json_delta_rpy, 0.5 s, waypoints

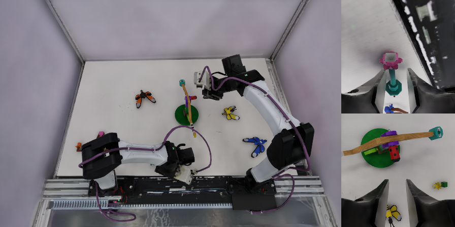R 353 -112 217, 25 69 -68, 96 -8 28, 27. L 84 85 19, 0 4 -100, -91 41 1, 29. Camera -150 17 968, 48 2 -88, -1 -100 -3

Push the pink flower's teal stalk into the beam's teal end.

{"right": {"position": {"x": -0.1, "y": 0.1, "z": 0.2}}, "left": {"position": {"x": 3.8, "y": -5.4, "z": -4.1}, "rotation": {"roll": -1.0, "pitch": -0.3, "yaw": 0.4}, "grip": 0.34}}
